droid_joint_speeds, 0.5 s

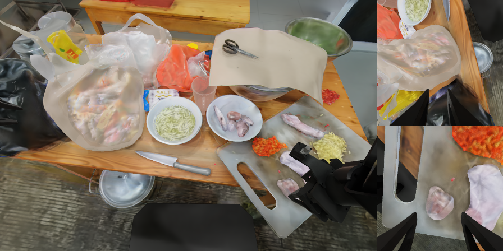R joints 80 164 2 -145 -130 -39 -39, 289 -238 54, 16 15 -98, 69 -72 1, 60. L joints 90 -95 -87 123 8 -63 7, 387 352 211, 34 -41 -85, -79 36 -49, 24. Torso joints 101. Base. Camera 218 25 467, 50 0 -87, 1 -100 0

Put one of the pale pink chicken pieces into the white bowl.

[0.15, -0.17, -0.20, 0.12, 0.13, -0.15, 0.22, 0.44, 0.00, 0.00, 0.00, 0.00, 0.00, 0.00, 0.00, 0.74, 0.000, 0.000, 0.000, -0.002]
